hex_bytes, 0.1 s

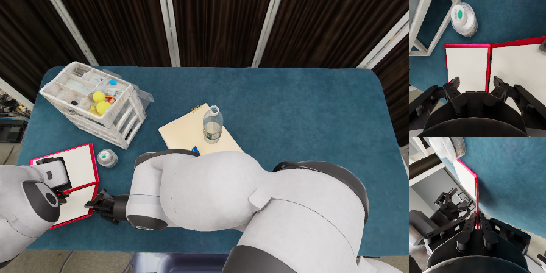R -343 776 67, -94 33 6, 22 74 -63, 5. L -461 798 149, -7 97 22, 34 23 -91, 85. Camera 856, 0 93 35, 100 0 0

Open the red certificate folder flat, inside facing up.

800800800800800800FFC8028017FB800800800016
